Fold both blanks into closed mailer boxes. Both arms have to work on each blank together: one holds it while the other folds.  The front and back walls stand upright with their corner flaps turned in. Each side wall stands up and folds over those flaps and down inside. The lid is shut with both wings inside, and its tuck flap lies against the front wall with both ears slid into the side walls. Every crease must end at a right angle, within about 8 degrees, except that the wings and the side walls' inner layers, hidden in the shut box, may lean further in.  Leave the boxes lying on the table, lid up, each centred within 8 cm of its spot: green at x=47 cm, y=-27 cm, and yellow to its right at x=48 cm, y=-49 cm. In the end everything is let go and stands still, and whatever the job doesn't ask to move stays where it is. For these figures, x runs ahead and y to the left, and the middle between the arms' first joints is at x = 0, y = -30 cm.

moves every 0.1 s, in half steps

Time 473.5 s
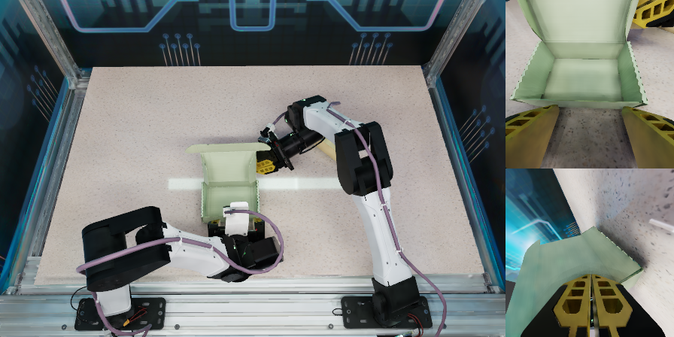C560 R501719377414528457541588477000 L489733349496557582600501505084

R498468490547502490500
R500482489547504484500
R499488493548506480500
R499488499545510480500
R499486504541514481500
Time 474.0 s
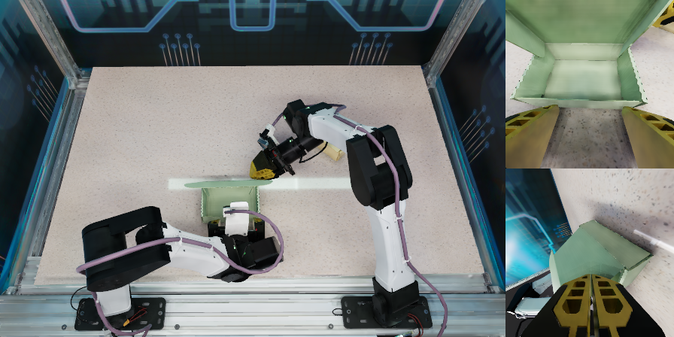C560 R500717370417542463549587491000 L489733349496557582600501505084

R500486511535516484500
R500488514532518484500
R500490514531518486500
R500488511531520486500
R500484517528516491500
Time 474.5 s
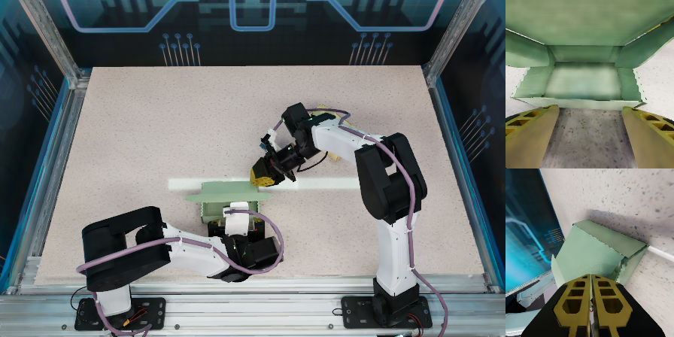C560 R501718367420552470556583494000 L489733349496557582600501505084

R499480524525514494500
R499480530523512497500
R500482525521510498500
R502480521520508500500
R502478518520506500500
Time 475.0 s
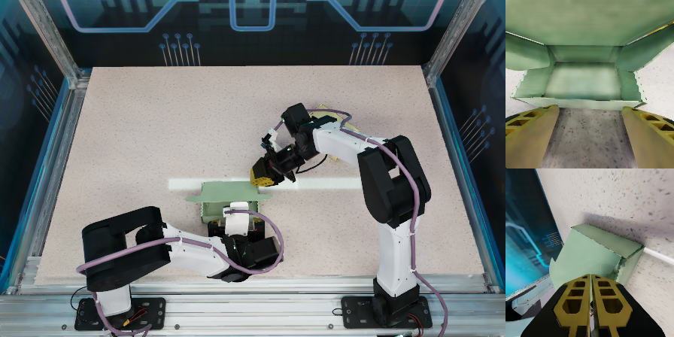C560 R501718367421556475559581495000 L489733349496557582600501505084

R499478518518506501500
R497482517517504503500
R497492511510502501500
R499502507
R499504504
